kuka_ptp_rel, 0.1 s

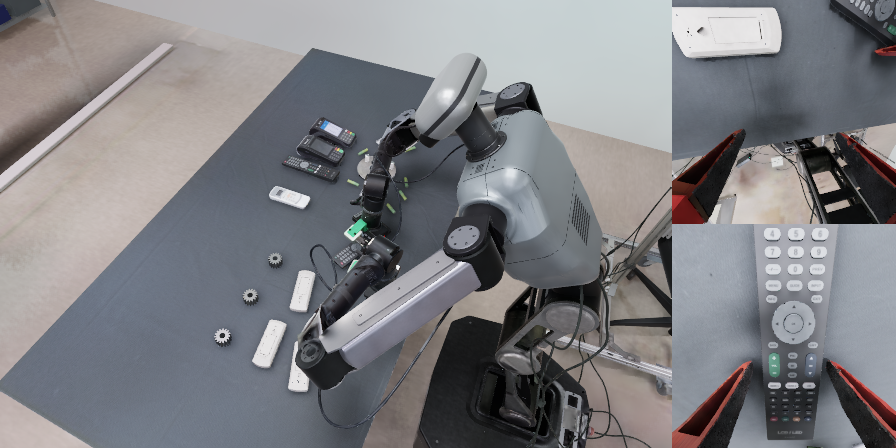R joints 8 162 -61 -38 -92 35, 297 -34 16, 5 9 -99, 91 -42 0, 71. L joints -11 129 -20 35 89 -101, 177 181 107, 2 -20 -98, -10 -98 20, 100. Camera 25 835 1167, 26 -59 -76, -91 -40 0

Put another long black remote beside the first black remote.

R: PTP_REL {A1 0.09, A2 -0.02, A3 0.04, A4 0.13, A5 -0.22, A6 0.15}
R: GRIP(68.3)
